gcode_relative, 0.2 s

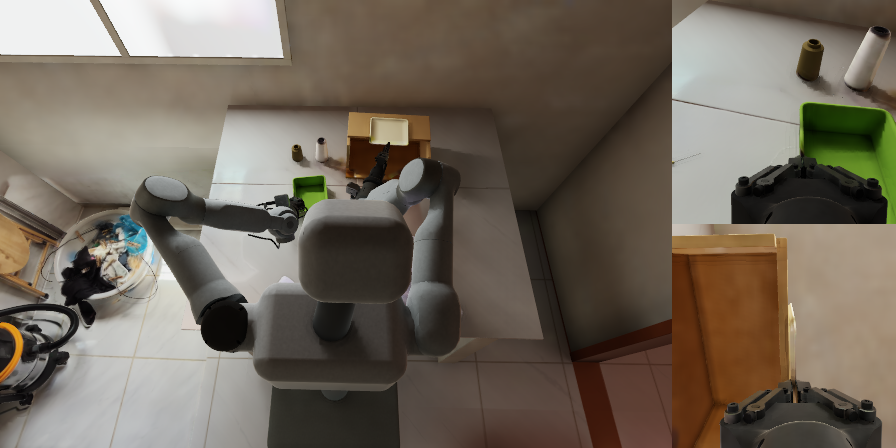R 709 -183 165, 94 -33 0, 0 0 100, 6. L 558 153 39, 75 1 -66, 13 -98 14, 2. Camera -189 -18 1244, 47 1 -88, 2 -100 0

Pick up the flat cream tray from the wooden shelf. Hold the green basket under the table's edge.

T1 G91 G1 X-0.5 Y0.2 Z2.1 A0.0 B0.0 C0.0 S0.0
T2 G91 G1 X-0.3 Y0.1 Z2.2 A0.0 B0.0 C0.0 S0.0
